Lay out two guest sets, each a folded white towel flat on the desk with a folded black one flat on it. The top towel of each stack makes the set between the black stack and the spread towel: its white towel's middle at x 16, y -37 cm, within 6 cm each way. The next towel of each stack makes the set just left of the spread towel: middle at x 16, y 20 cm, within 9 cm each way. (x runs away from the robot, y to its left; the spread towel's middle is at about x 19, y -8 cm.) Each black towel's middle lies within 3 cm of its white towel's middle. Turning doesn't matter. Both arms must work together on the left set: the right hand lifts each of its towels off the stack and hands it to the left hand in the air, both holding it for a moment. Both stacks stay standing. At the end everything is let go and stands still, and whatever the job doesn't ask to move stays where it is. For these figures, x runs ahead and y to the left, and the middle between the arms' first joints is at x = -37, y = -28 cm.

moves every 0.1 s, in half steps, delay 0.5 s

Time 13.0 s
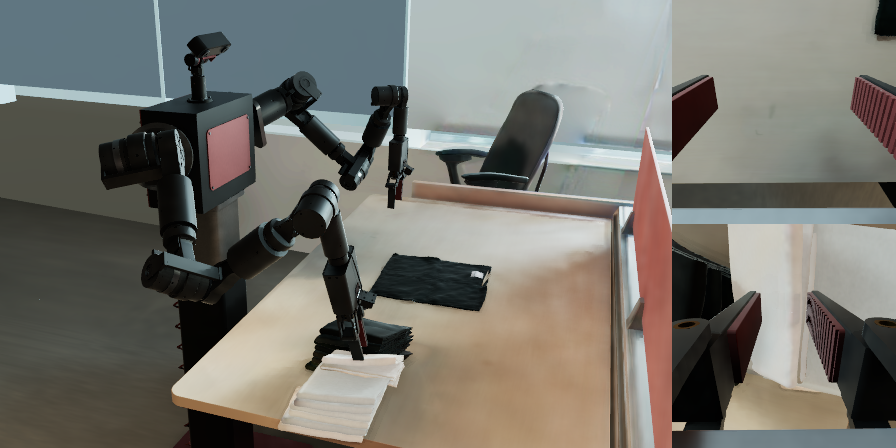C520 R512688564519596520477524406032e434648562 L547690801496600499467497406087e521662839

R499510496500502500492
R497504492500502500492
R498502488500500500485
R498504488500500500492
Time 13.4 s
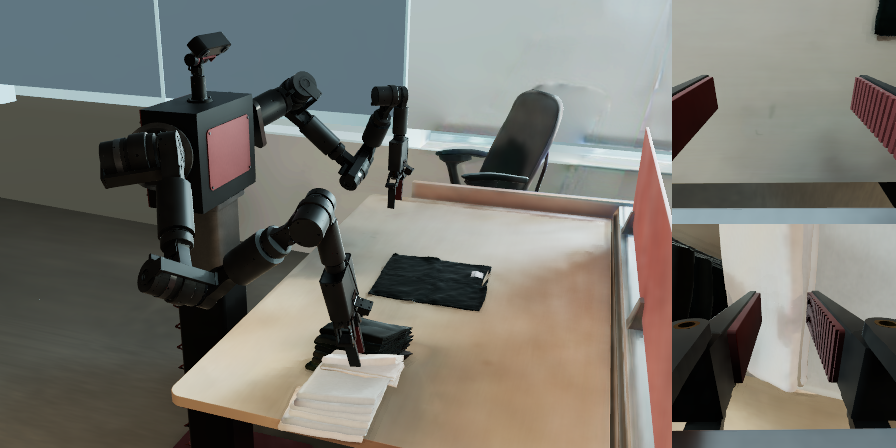C520 R511692565519596520476525406032e431651563 L547690801496600499467497406087e521662839

R497504491500500500488
R497504491500500500493
R498502494500500500488
R499502498500500500491
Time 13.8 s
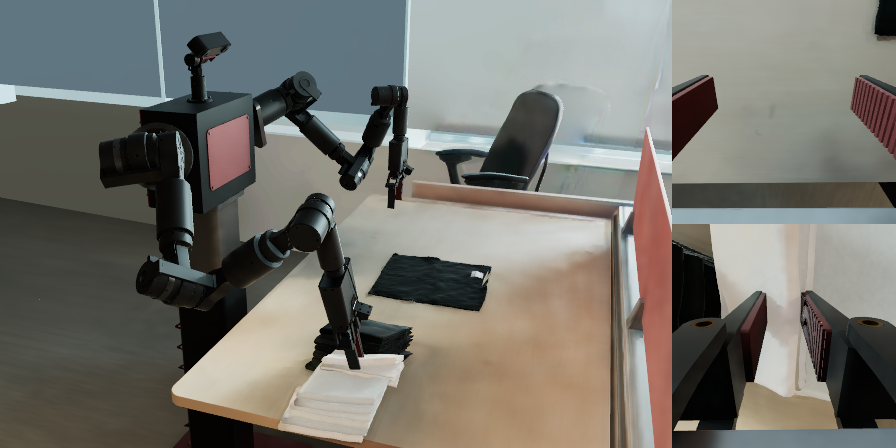C520 R511693564519596520476525406020e430652563 L547690801496600499467497406087e521662839

R500500500500500500492
R500500500500500500492
hold
R499488498
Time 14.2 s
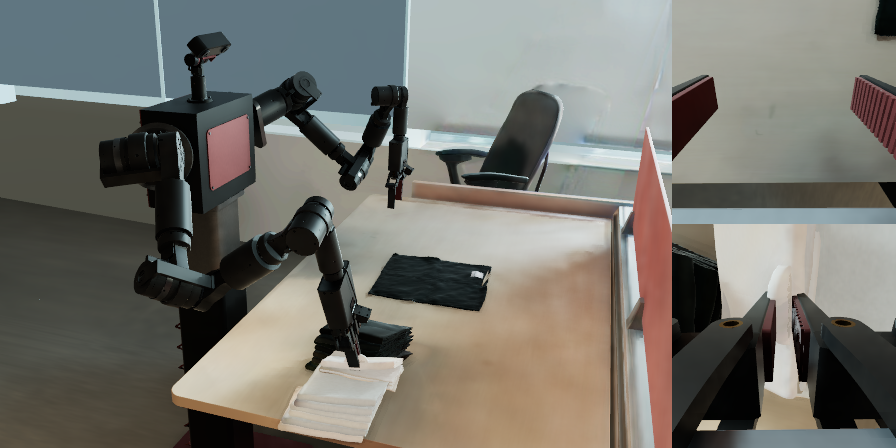C520 R510694563519596520476525406009e430652562 L547690801496600499467497406087e521662839

R499476498
R499472498
R502470499
R503468501
R503468501
R502470499
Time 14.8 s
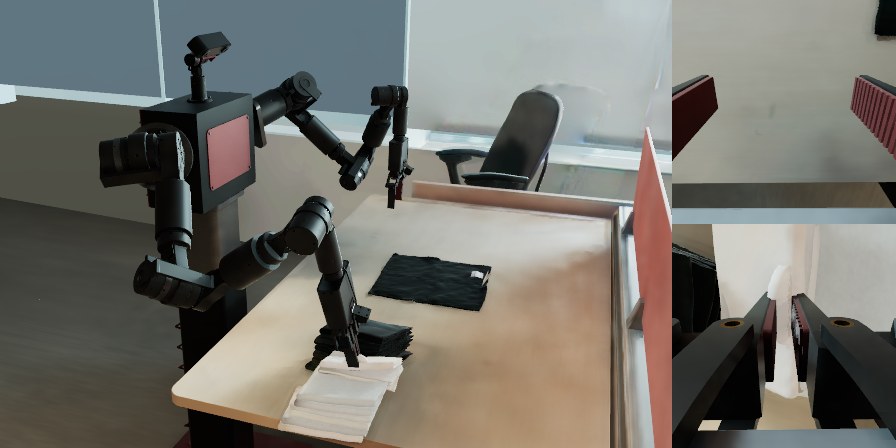C520 R510692562519596520476524406009e430651562 L547690801496600499467497406087e521662839

R500482500
R500492500
hold
hold
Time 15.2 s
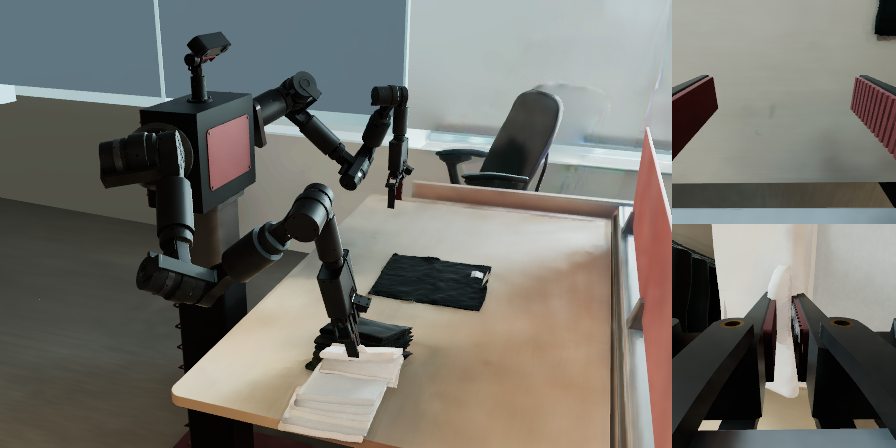C520 R510686562519596520476524406009e432648561 L547690801496600499467497406087e521662839

hold
hold
hold
hold
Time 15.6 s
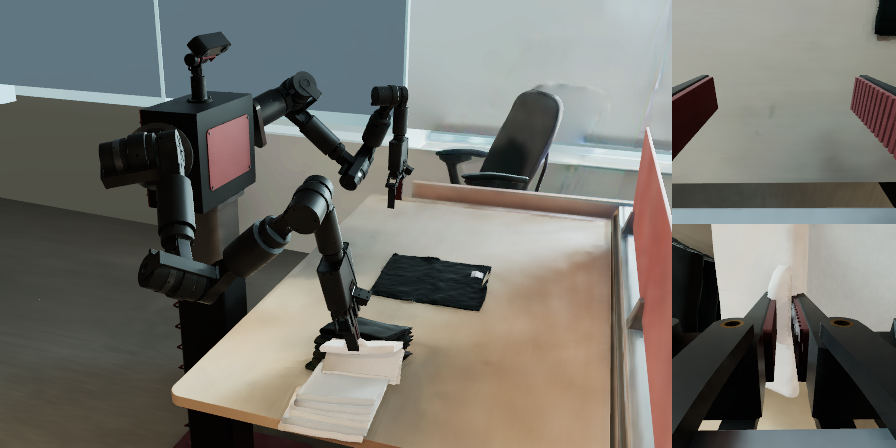C520 R510684562519596520476524406009e433647560 L547690801496600499467497406087e521662839

hold
R500488500504500501492
R499476498510500503492
R499470498511502502492
R499470498511502502492
R499478498509500501492
R499476498511500500492
R499472498511500502492
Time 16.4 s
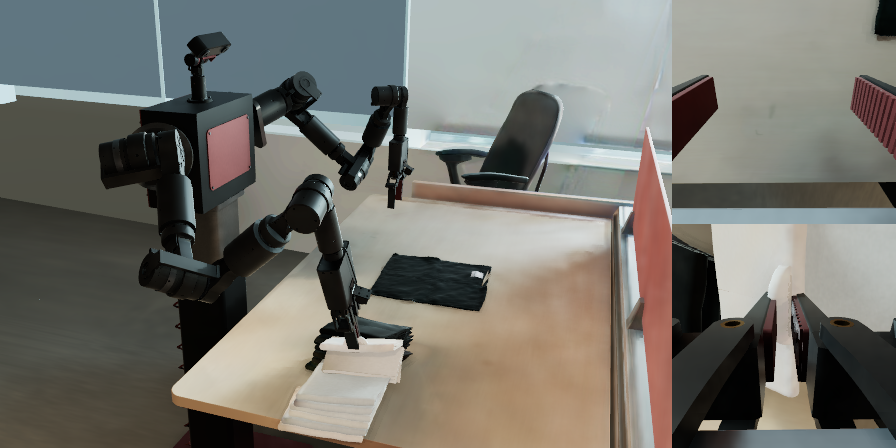C520 R510682562518596523476527407009e434645560 L547690801496600499467497406087e521662839

R499470498511500502492
R499470498511502502492
R499476498510502503492
R499476498509500501492
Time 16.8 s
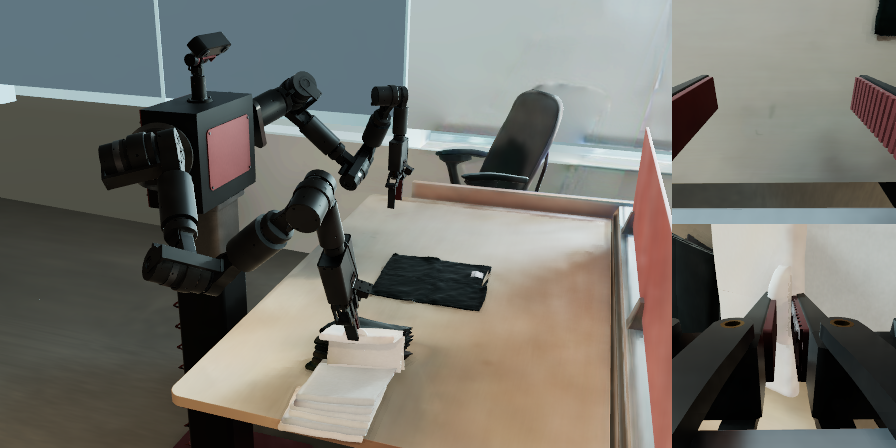C520 R510677562517594530475534409009e437641558 L547690801496600499467497406087e521662839

R499472498511500500492
R497470499511500502492
R499470498511500502492
R499476498510502503492e500472487
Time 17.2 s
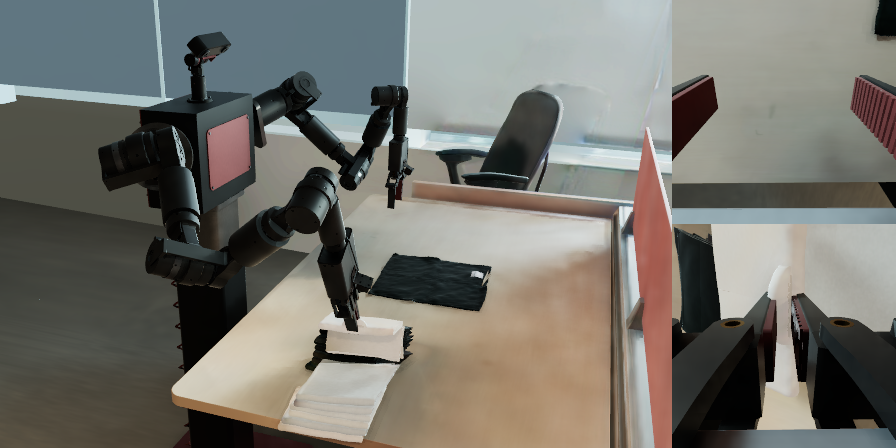C520 R510671562516591538473541413009e439636557 L547690801496600499467497406087e521662839

R499488498e494484489
hold
hold
hold
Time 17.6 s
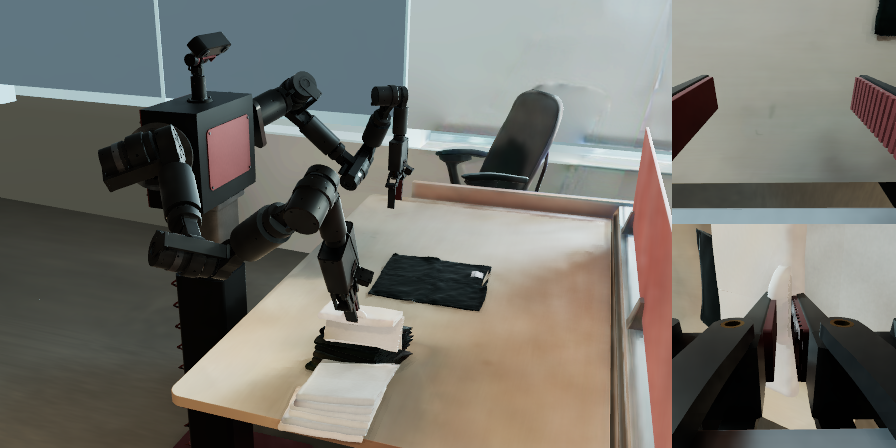C520 R509665561515588545473547416009e441632556 L547690801496600499467497406087e521662839

hold
R507504521e508510510
R526512573501500502492e528532537
R549516637501500504492e556550573
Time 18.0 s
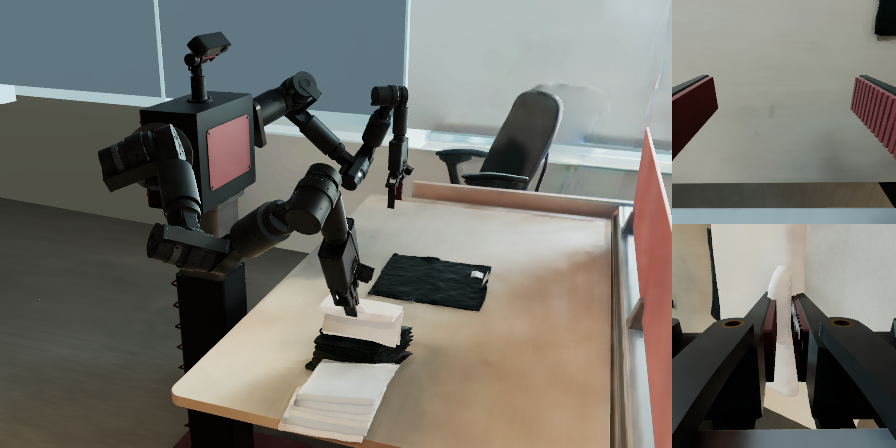C520 R509663561514587547472549417009e442629555 L547690801496600499467497406087e521662839

R563504686e576554605
R562484703501498496492e579544618
R549470684500498494492e568530612
R530472625500496494492e545514577
R513484555e519504534
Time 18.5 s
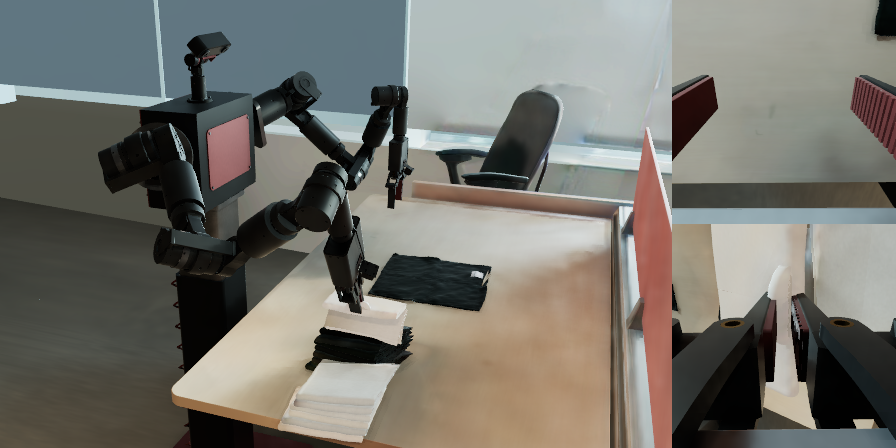C520 R514666575513587547469548418009e447634563 L547690801496600499467497406087e521662839

R502496512
hold
hold
hold
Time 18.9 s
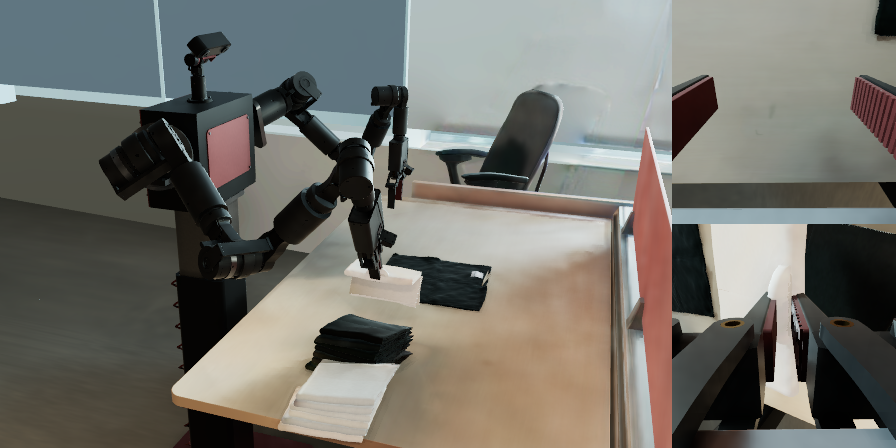C520 R524661610515587547471549418009e458641580 L547690801496600499467497406087e521662839

R511518519e501510515
R535562568501504504492e503536550
R558612632502506506492e502560595
R562638684e495572627
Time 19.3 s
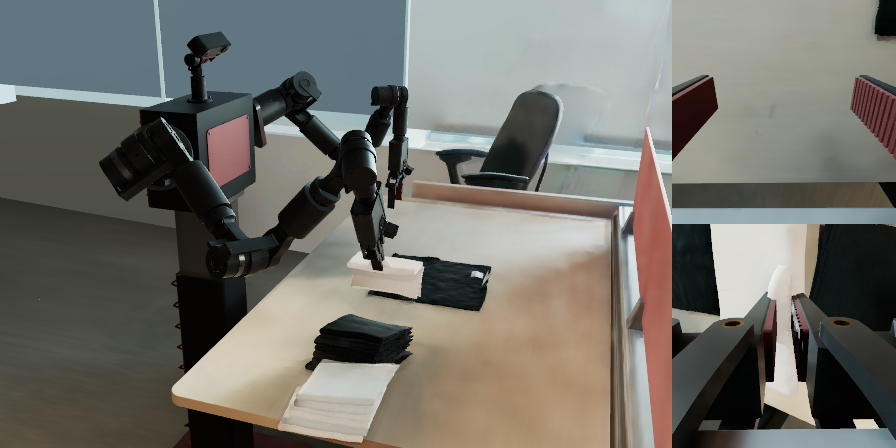C520 R524661611516587547471549418009e460642585 L547690801496600499467497406087e521662839

R548632706500498500492e487566636
R530602691499496496492e482550621
R514560633e485530582
R504522558e494510536
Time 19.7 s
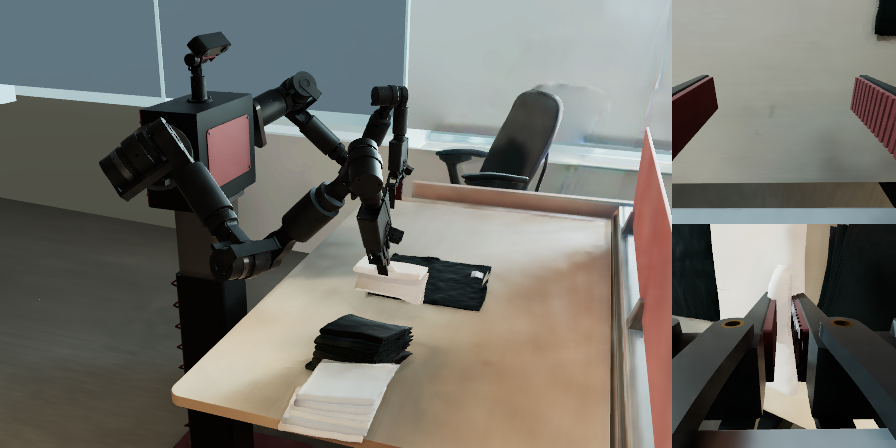C520 R532673624516587547467549419009e460647594 L547690801496600499467497406087e521662839

R500504513
hold
hold
hold
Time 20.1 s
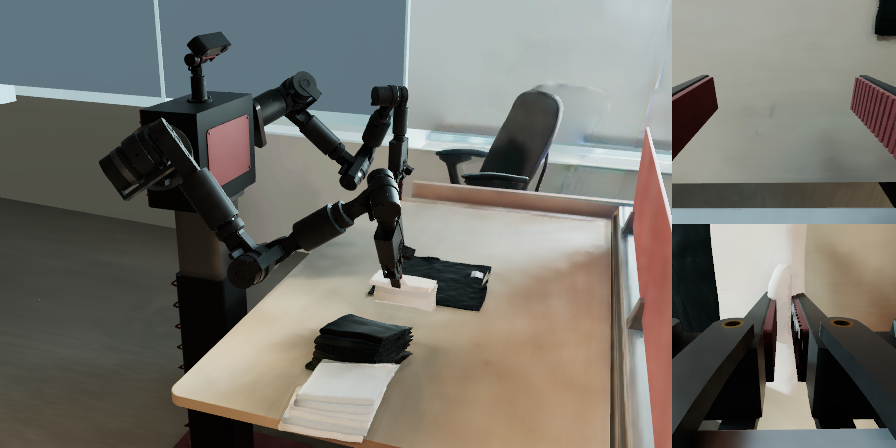C520 R539694659516587546469549418009e458657614 L547690801496600499467497406087e521662839

hold
R498506488
R493512479
R491516476
